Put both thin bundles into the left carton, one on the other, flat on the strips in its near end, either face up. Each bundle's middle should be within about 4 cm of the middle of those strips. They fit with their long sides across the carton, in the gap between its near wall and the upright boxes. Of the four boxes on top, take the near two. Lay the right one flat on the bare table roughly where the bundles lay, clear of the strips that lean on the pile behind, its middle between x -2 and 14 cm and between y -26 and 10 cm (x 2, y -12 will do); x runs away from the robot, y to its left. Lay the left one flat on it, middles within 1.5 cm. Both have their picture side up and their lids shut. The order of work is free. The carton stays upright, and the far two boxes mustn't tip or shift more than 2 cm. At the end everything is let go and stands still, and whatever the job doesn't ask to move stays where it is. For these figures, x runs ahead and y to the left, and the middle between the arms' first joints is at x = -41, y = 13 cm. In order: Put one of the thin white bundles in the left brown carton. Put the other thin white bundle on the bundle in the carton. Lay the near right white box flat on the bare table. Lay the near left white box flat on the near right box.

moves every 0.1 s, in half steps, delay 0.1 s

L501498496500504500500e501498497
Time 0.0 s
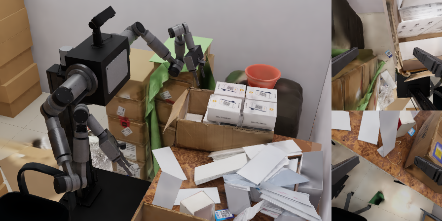C534 R466777549556580480517465408092e416774531 L551775728530594487462500408092e521764763

R501498496 L502496482501510502500e505494490
R501498496 L502492465501522504500e511488477
R499498496 L502484446501534504500e515480465
R499498496 L501478432501542504500e518472455
L497470422501550504500e520466450
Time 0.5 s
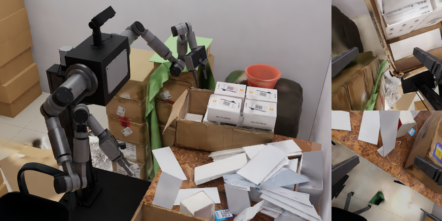C534 R466777549556580480517465408092e416774531 L551773719524596483443500418092e524760757

L494464413501558504500e520458444
L489458406501562502500e519450440
L480454405501564502500e516446439
L473448408500566500500e514442440
L467446410498566501500e508440440
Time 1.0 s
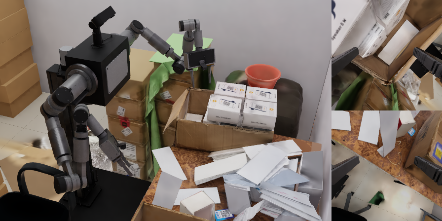C534 R466778549556580480517465408092e416774531 L548762695509597476407499464092e529748742

L465448415498564501500e505440443
L462450424497558499500e501442449
L461452433497554499500e497446452
L463460445499546498500e496452459
L467466457497536499500e495460470
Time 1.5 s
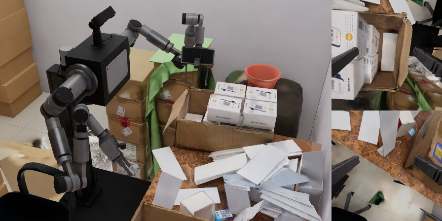C534 R466778549556580480517465408092e416774531 L538749674494596474402499521092e529733728

L476474468497526499500e494472479
L488486483500514500500e497484486
L495496493e499494496
hold
hold
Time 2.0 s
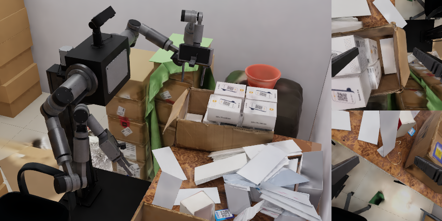C534 R466778549556580480517465408092e416774531 L533745668490596475407500538092e528726723

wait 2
R502504506503498501500e497504503
R508512523510492505500e496512512
R515522546522484507500e494524524
R519532570531478510500e488534536
R522538590543476512500e485540546
R523538604553474511500e479548559
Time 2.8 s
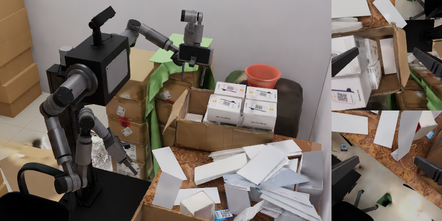C534 R469783561552585503530484406092e414779537 L533745668490596475407500538092e528726723

R523538615561474510500e472552570
R522534620568478511500e466550576
R522530620574484509500e460546583
R526526614579492507500e449544593
R529528602584502508500e444538599
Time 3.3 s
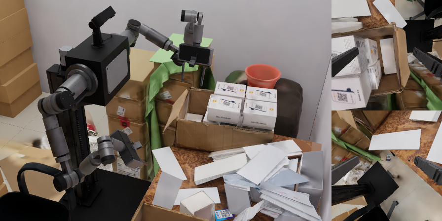C534 R476791592540568562547543423092e405792557 L533745668490596475407500538092e528726723

R528532583580512509500e441528600
R528542571578522514500e439520601
R525556557573528518500e440510598
R518568544563532522500e442500591
R510580539556534524500e444494586
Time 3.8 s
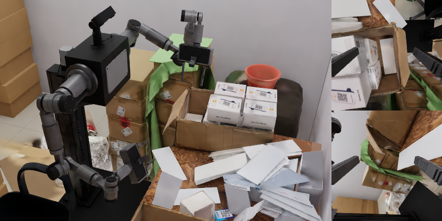C534 R484803611549517586529589466092e389798582 L533745668490596475407500538092e528726723

R500586534547534525500e451488577
R490584531539532526500e457486569
R484574527529524521500e466486553
R487556522521518516500e479488535
R490534514510510511500e487492522
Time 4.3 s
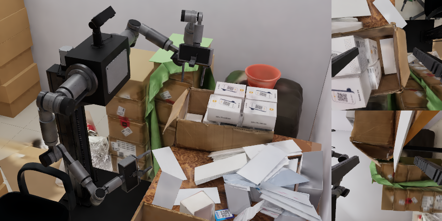C534 R483824619570500572503600497092e378795600 L533745668490596475407500538092e528726723

R495512504504504505500e495498508
hold
hold
hold
hold
R510504505500498500460
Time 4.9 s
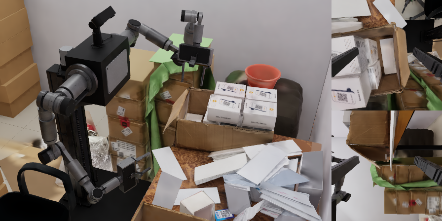C534 R482827620572500570500600500092e377794602 L533745668490596475407500538092e528726723

R521506511500496500460
R526506512500494500466
R525508510500494500479
R525508510499496498492
R515504507
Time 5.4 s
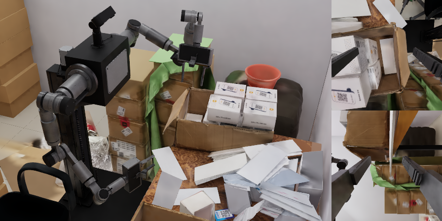C534 R487828622570499572500600501051e382795601 L533745668490596475407500538092e528726723

R517502505500498500490
R524504506500500500491
R526502508500500500495
R526502508
R528502507
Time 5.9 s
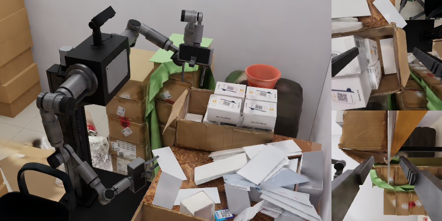C534 R493829624569499572500600501042e387796599 L533745668490596475407500538092e528726723

R517502505
R504500501500500500460
R500500500500500500460
R500500500500500500470
R500500500500500500483
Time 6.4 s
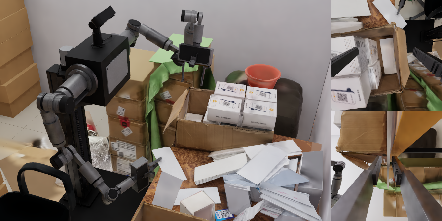C534 R496829625569499572500600501011e390796599 L533745668490596475407500538092e528726723

hold
hold
hold
hold
R499500498500512500499
R499500498500526500499
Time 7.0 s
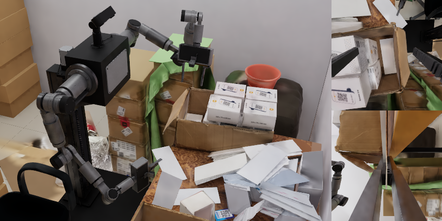C534 R496830625570500571500600500002e389796601 L533745668490596475407500538092e528726723

R497502499500532500499
R499500496501532502499
R501500496503532501499
R501502496500532500499
R501500496500532500499
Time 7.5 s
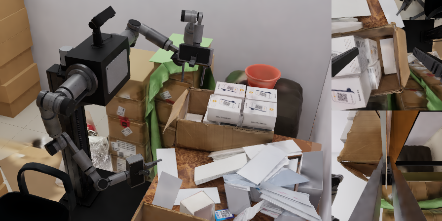C534 R496830624587500549500600500002e381789617 L533745668490596475407500538092e528726723

R501500496503532501499
R502500493503532501499
R504500492500532500499
R501500497502518499519
R500498500503504501519
